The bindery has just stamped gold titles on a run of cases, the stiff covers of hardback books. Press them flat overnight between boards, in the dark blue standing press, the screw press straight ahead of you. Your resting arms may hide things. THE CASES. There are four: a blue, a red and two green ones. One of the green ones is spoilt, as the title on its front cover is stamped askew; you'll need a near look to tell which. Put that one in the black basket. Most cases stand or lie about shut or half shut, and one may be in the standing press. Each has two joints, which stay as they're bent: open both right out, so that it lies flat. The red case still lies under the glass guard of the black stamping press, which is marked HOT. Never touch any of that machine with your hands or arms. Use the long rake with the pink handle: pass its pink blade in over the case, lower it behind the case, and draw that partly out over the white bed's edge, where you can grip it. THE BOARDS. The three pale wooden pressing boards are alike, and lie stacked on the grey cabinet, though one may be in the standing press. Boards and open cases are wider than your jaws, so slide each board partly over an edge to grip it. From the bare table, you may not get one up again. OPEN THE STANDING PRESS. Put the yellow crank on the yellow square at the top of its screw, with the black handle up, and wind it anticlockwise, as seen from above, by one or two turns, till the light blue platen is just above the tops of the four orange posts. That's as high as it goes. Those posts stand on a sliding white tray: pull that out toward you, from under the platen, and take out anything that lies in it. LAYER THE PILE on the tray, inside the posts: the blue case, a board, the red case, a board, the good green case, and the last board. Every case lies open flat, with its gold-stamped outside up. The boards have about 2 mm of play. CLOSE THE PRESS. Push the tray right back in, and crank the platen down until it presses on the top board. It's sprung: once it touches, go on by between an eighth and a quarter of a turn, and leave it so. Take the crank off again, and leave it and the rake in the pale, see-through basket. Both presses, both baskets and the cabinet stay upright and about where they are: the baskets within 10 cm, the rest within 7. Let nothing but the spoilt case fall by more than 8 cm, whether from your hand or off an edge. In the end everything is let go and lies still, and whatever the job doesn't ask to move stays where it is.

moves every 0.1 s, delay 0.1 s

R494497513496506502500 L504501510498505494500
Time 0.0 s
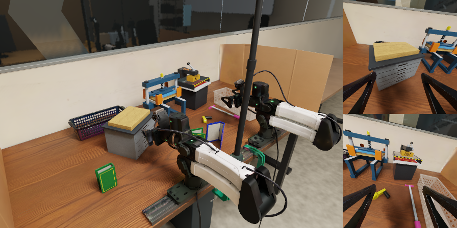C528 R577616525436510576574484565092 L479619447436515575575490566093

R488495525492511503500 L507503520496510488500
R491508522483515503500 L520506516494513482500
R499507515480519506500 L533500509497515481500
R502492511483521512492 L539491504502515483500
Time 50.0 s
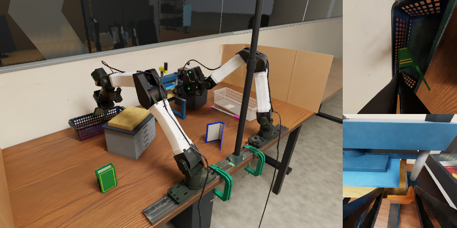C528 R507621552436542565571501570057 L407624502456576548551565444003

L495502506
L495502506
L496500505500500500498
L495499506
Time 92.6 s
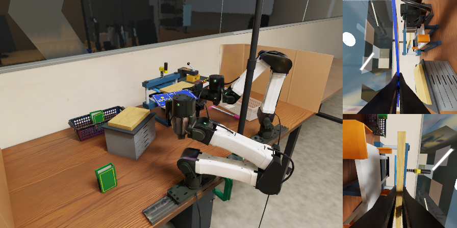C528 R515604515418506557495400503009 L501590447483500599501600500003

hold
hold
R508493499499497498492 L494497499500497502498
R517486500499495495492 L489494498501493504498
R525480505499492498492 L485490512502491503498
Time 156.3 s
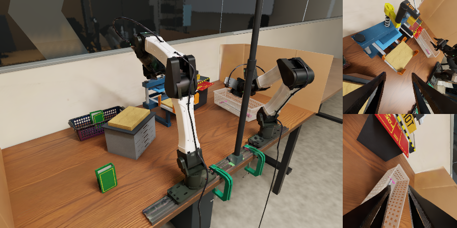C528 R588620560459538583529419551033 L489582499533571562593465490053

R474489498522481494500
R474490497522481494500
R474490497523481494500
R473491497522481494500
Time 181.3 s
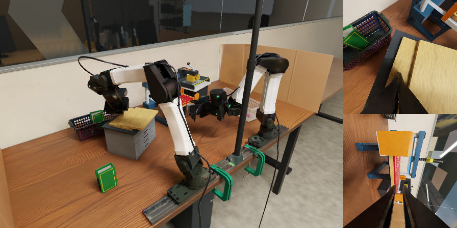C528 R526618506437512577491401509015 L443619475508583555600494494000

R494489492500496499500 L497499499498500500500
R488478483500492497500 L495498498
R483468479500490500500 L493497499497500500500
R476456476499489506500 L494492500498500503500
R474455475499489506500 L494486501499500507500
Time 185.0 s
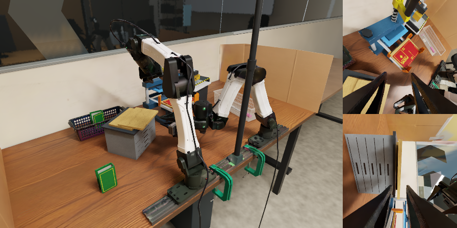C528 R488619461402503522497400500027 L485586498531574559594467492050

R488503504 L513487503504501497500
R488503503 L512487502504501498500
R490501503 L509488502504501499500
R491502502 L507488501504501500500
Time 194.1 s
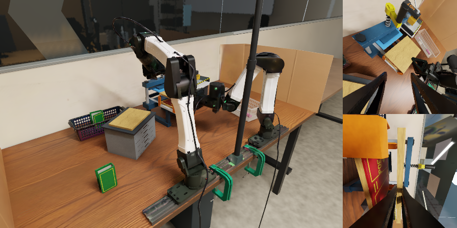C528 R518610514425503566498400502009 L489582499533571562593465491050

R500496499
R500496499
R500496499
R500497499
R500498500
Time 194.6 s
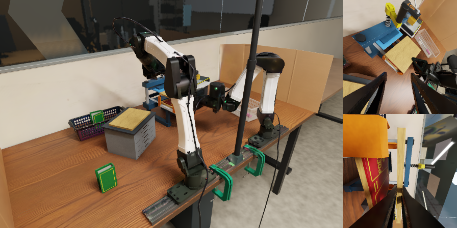C528 R518610514425503566498400502009 L489582499533571562593465491050

hold
hold
R500502500
R500507500
R500512500
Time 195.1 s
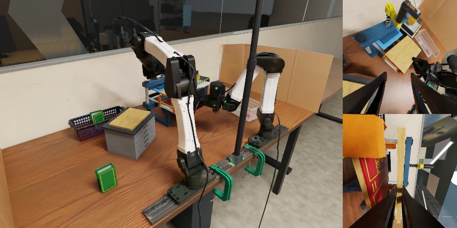C528 R518609514425501566500400501009 L489582499533571562593465491050

R500519500499500497492
R499523500499500495492
R499522500499500495492
R499521501499500496492
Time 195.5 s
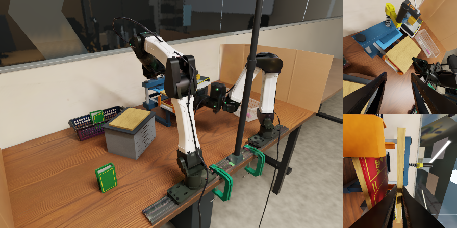C528 R519610514425500566501400501009 L489582499533571562593465491050

R499521501499500496492
R499519500499500496492
R498517500499500496492
R499514500499500497492
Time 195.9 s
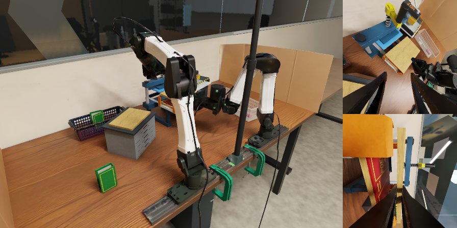C528 R519612514425500566501400501009 L489582499533571562593465491050

R499514500499500497492
R499513500499500497492
R499514500499500496492
R499511500499500497492
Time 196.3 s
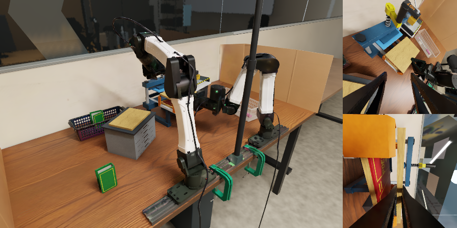C528 R518613514425500566500400501009 L489582499533571562593465491050

R500507500
R500505500
R500504500
R500503500
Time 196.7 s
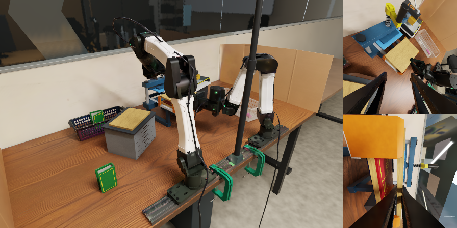C528 R518614514425502566499400501009 L489582499533571562593465491050

R500503501
R500503501
R500502500
R500502500
hold
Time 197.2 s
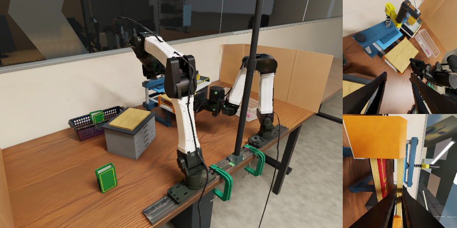C528 R518615514425503566498400502009 L489582499533571562593465491050

R500497500
R500497500
R500497500
R500501501497500497492
R500504501494500494492
R499498501493500497492
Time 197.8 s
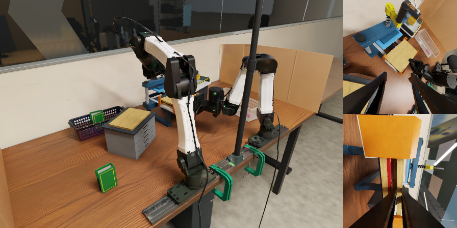C528 R518618514425508566493400504009 L489582499533571562593465491050

R498494501496500499492
R498495501
R498496501
R499496501
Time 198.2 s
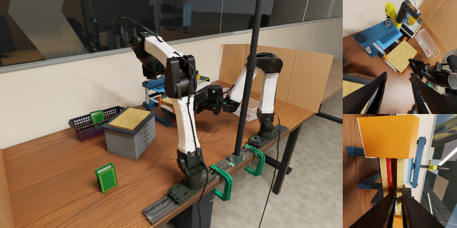C528 R519618514425513565491401509009 L489582499533571562593465491050

R499496501
R499496501
R499497501
R499497501
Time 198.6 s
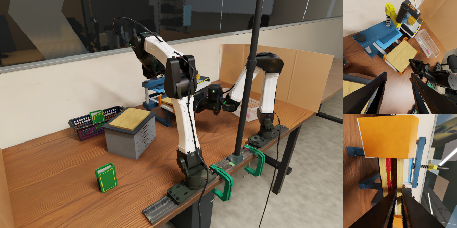C528 R519618514425513565490401509009 L489582499533571562593465491050

R499497501
R498497501
R498497501
R499497500
R499497500
R499498500
R499498500
R499498500
R499498500
R499498500
R499498500
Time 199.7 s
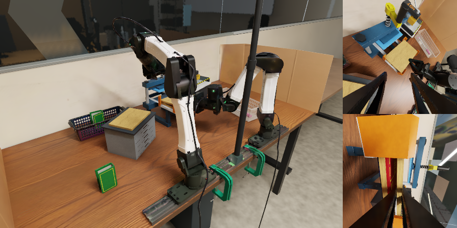C528 R518618514425513565490401509009 L489582499533571562593465491050

R499498500
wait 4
R501500502499502500514 L497500501501499502500
R503503503500503499511 L494500503501499503500
R512503495500503499508 L488505491499491502500
R521504486500503498500 L483509479496483500500
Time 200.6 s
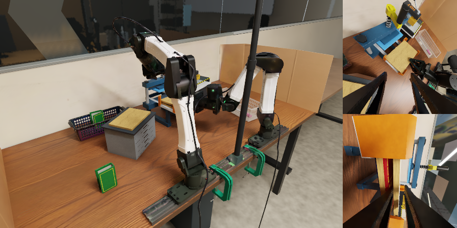C528 R518617515426513566490401509020 L488582500532571563594466491050

R528505478499501498500 L483513465493476496500
R533510473499500496500 L482507459493473496500
R531512472496497496500 L483505458493472496495
R528511471493494496500 L483508459493472495495
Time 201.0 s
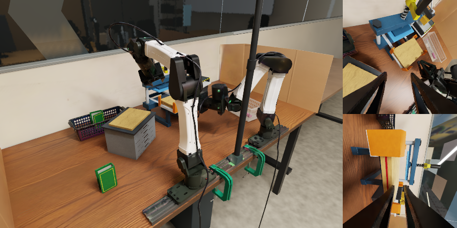C528 R524615508426513566490401508020 L483587491521575563592464512049

R523507478486491498500 L482512459493472495495
R518504484480489501500 L482514459492472495500
R513502486476488504500 L484514458491472494500
R509501487474487505500 L487515456491473494500
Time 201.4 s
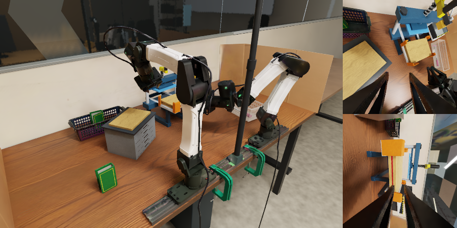C528 R530613503422522558486403518020 L478590479509579560583461539043

R504503488480489504500 L491512466493480495500
R501498487479488506495 L492512466493479496500
R502497486478487505495 L490513464492477496500
R503493486475486505495 L487515459491474495494
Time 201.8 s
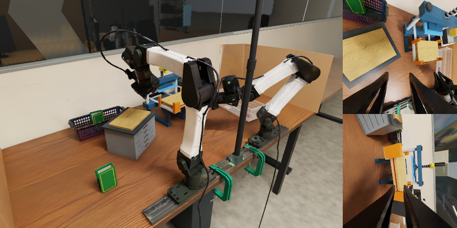C528 R533613502417530546486408536016 L475594470501583555571461558043

R502488483474485507500 L485514457491472495494
R501488481473484507500 L485515457491472496495
R502490480472483506500 L486515457491472496500
R503491480472482505500 L487515457491472496500
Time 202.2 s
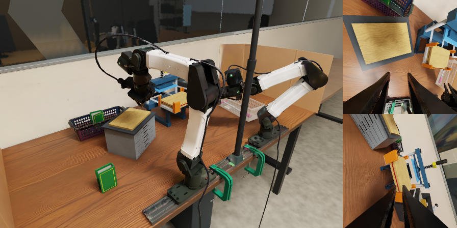C528 R535608501411534530487418555013 L470598458492588547551463578036

R503490479472482505500 L486515457491472496500
R503489478473482505500 L486516457491472497500
R504488478473481505500 L487516456491472497500
R505487480474481505500 L488515456491472497494
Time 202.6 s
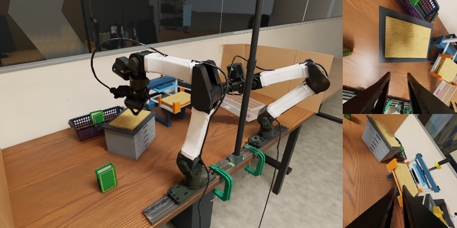C528 R537604500406533511485432572013 L465602447485592536526468591036

R505487480474481505500 L488515456491472497494
R505487479474481505495 L487515456490472497495
R506489480474481504495 L488515456490472497500
R507490481474481503500 L487516456490472496500
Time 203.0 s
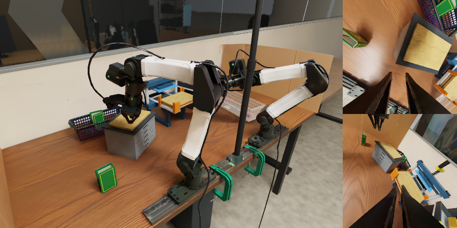C528 R539598498404526492479448583007 L460606435480595525500475597028

R507490482474481503500 L487518456490472496500
R508491482474480502500 L487520456490472495500
R509493483474480501500 L488520456489472495500
R510493484474481501500 L488520456489472495495
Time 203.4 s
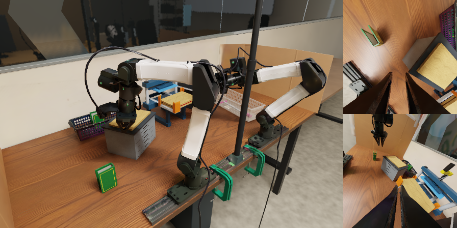C528 R540593496405516474470464588005 L454609424478597512473483595028

R511493484474481500500 L488519456489472495495
R511501487470484496495 L485518456490472496495
R510512490465486491495 L482516457491472498500
R508522491468489487500 L483519464493476499500
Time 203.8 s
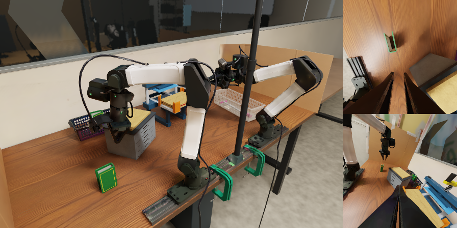C528 R542584495409501459460471587000 L449615412483599498448493585022

R506527492472492484500 L485519472494481500500
R504523493481495487500 L491520478496485500500
R503520495488497491500 L497516484496489499500
R502520497491498493500 L503518487496493497500
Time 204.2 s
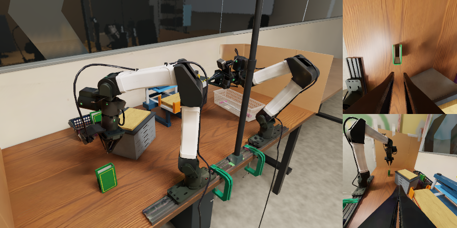C528 R543585493412498453453491588000 L443620406483598492434495575021

R502520497492499493500 L505518489497495497500
R502516498494499495500 L506519489497496497500
R501509499497499498500 L506518489497496497500
R500505499 L506516490497497497500
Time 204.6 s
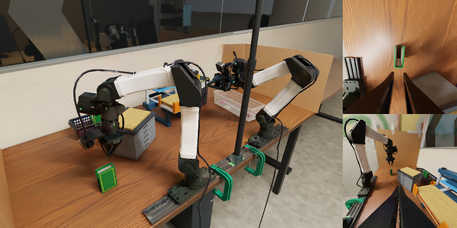C528 R544590492412500452452499588000 L443624404485598492432496573021

R500502500 L506516490497497497500
L506516491497498497500
L506516491497498497500
L506513491497498497500
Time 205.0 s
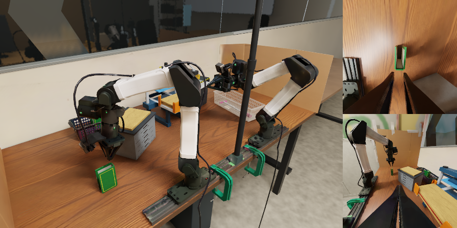C528 R544590492413500451451501587000 L444627404486599491431496573021

L506510491497498497500
L505507492497498498500
L505507492497498498500
L505507492497498498500
